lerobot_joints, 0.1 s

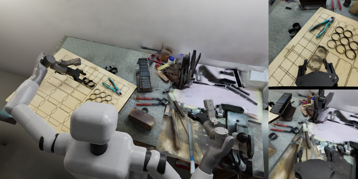R joints -26 42 58 -118 15 56 69, 365 -429 147, 75 32 -57, 39 -92 0, 72. L joints -79 61 80 -65 -42 13 -74, 516 301 73, 20 -67 -72, -96 -29 1, 55. Camera -220 -187 1194, 53 10 -84, 20 -98 0
{"right_j1.pos": -25.8, "right_j2.pos": 41.5, "right_j3.pos": 57.6, "right_j4.pos": -117.8, "right_j5.pos": 14.5, "right_j6.pos": 56.0, "right_j7.pos": 69.4, "right_grip.pos": 100, "left_j1.pos": -78.7, "left_j2.pos": 61.3, "left_j3.pos": 80.5, "left_j4.pos": -65.1, "left_j5.pos": -42.0, "left_j6.pos": 13.0, "left_j7.pos": -74.3, "left_grip.pos": 76}

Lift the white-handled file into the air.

{"right_j1.pos": -25.8, "right_j2.pos": 41.5, "right_j3.pos": 57.6, "right_j4.pos": -117.8, "right_j5.pos": 14.5, "right_j6.pos": 56.0, "right_j7.pos": 69.4, "right_grip.pos": 100, "left_j1.pos": -81.8, "left_j2.pos": 61.7, "left_j3.pos": 79.8, "left_j4.pos": -65.9, "left_j5.pos": -41.5, "left_j6.pos": 15.7, "left_j7.pos": -76.5, "left_grip.pos": 76}
